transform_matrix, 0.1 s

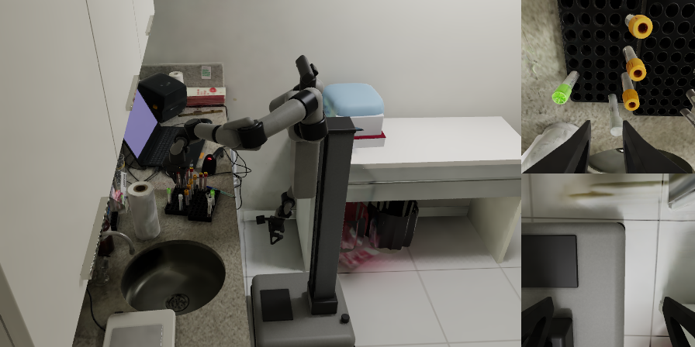R 135 -187 -426, 30 0 -95, 0 -100 0, 89. L 525 94 133, 2 4 -100, -98 19 -1, 25. Base. Camera 321 1656 1224, -6 -82 -56, -100 7 0
right matrix: 0.953 -0.001 0.304 0.135 0.000 -1.000 -0.001 -0.187 0.304 0.001 -0.953 -0.426; gripper: 0.089
left matrix: -0.190 -0.982 0.019 0.525 -0.981 0.191 0.043 0.094 -0.046 -0.011 -0.999 0.133; gripper: 0.025
base: 0.000 0.000 0.000

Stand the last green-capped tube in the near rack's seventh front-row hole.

right matrix: 0.953 -0.001 0.303 0.134 0.000 -1.000 -0.001 -0.187 0.303 0.001 -0.953 -0.426
left matrix: -0.198 -0.980 0.023 0.556 -0.978 0.199 0.058 0.086 -0.062 -0.011 -0.998 0.133; gripper: 0.026
base: 0.000 0.000 -0.001
